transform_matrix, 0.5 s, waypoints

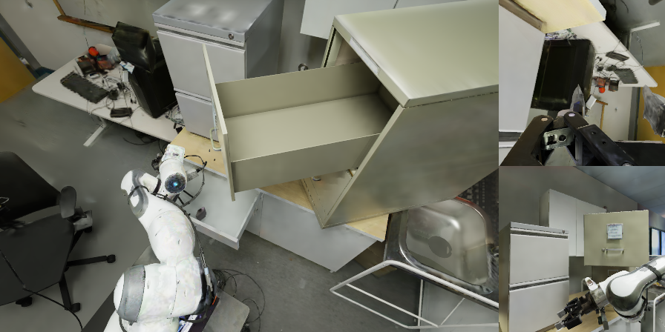R 511 316 239, 49 71 -50, -86 50 -14, 57. Camera 102 -346 1116, 49 28 -82, 50 -87 0
matrix: -0.148 -0.857 0.494 0.511 -0.497 0.496 0.712 0.316 -0.855 -0.140 -0.499 0.239; gripper: 0.057

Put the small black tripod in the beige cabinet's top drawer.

matrix: -0.316 -0.840 0.441 0.436 -0.480 0.542 0.690 0.305 -0.818 0.006 -0.575 0.114; gripper: 0.058
